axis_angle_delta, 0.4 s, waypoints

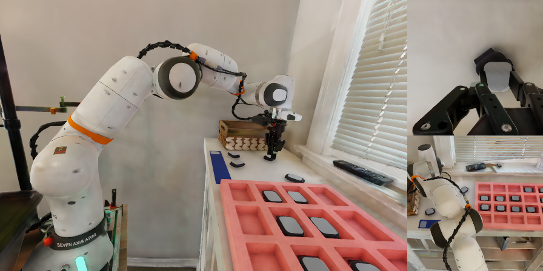R 735 55 27, 1 -1 -100, 33 94 0, 34. Camera 150 -474 286, 39 89 -26, 92 -38 7

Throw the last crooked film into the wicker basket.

position: -0.1 -0.1 4.1; rotation: 0.14 0.96 -0.24 0.7; gripper: 0.0
